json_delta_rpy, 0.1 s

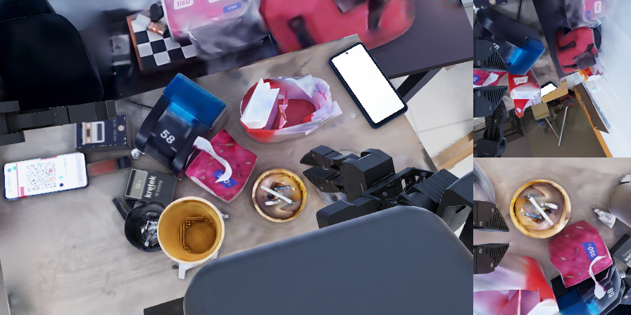R 256 -143 66, 45 32 -83, 88 4 48, 16. L 403 156 201, 6 -87 -48, -39 -46 79, 20. Camera 126 32 862, 22 -7 -97, -28 -96 0

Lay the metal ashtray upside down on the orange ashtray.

{"right": {"position": {"x": -1.7, "y": -12.1, "z": 1.1}, "rotation": {"roll": -3.5, "pitch": -5.8, "yaw": 2.5}, "grip": 0.16}, "left": {"grip": 0.19}}
